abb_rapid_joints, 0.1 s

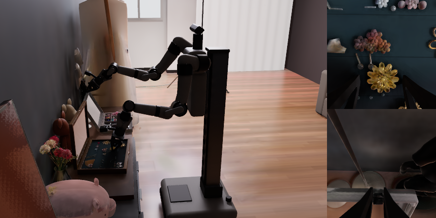R joints -29 1 11 -75 -3 54 -12, 741 -265 211, 77 1 -64, 1 -100 0, 14. L joints -3 9 4 -102 -20 80 -31, 549 271 31, 36 -3 -93, -6 -100 1, 56. Torso joints 597. Base. Camera 447 1912 853, -10 -93 -34, -99 11 0
T_ROB_R: MoveAbsJ [-29.5,1.1,11.1,-75.3,-3.1,53.5,-12.5], vmax, fine, tool0;
T_ROB_R: g_MoveTo 13.9;
T_ROB_L: MoveAbsJ [-2.7,8.7,4.1,-101.9,-19.9,79.6,-31.2], vmax, fine, tool0;
T_ROB_L: g_MoveTo 56.1;
Set_torso [597.0];
Set_base [0.0,0.0,0.0];

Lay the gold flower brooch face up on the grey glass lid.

T_ROB_R: g_MoveTo 6.4;
T_ROB_L: MoveAbsJ [-2.8,8.7,4.0,-101.4,-19.8,79.0,-31.3], vmax, fine, tool0;
T_ROB_L: g_MoveTo 58.0;
